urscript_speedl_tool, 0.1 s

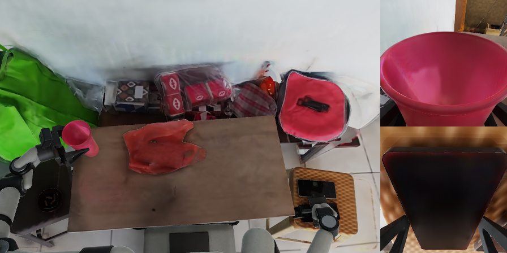R 548 1291 157, 30 95 2, -7 0 100, 77. L -359 878 338, 89 17 41, 42 0 -91, 76. Camera 1048, 0 92 40, 100 1 0

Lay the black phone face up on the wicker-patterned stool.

speedl(in_tool([0.000, 0.000, 0.000, 0.02, -0.01, -0.01]), a=5) # right
rq_move(0) # right
speedl(in_tool([0.000, 0.000, 0.000, 0.00, 0.00, 0.00]), a=5) # left
rq_move(86) # left
